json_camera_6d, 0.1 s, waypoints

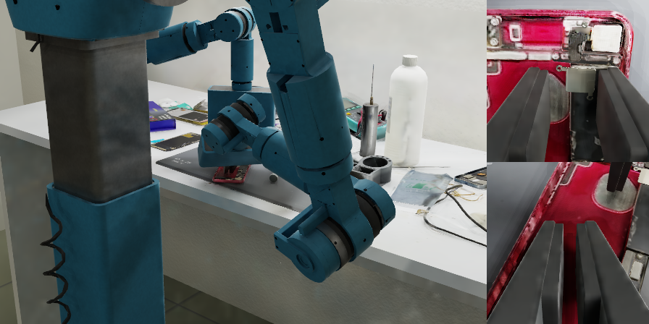R -31 10 1419, -15 34 93, 98 -6 18, 5. L -4 -11 1468, -1 94 35, 99 6 -14, 18. Camera 512, 0 -94 -34
{"right": {"position": [-0.031, 0.010, 1.419], "rotation": [-0.112, -0.940, 0.322, 0.983, -0.057, 0.177], "gripper": 0.005}, "left": {"position": [-0.004, -0.011, 1.468], "rotation": [0.148, -0.343, 0.928, 0.989, 0.058, -0.137], "gripper": 0.018}}

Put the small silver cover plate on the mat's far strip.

{"right": {"position": [-0.031, 0.010, 1.419], "rotation": [-0.110, -0.937, 0.331, 0.983, -0.053, 0.175], "gripper": 0.005}, "left": {"position": [-0.002, -0.010, 1.469], "rotation": [0.152, -0.343, 0.927, 0.988, 0.055, -0.142], "gripper": 0.018}}
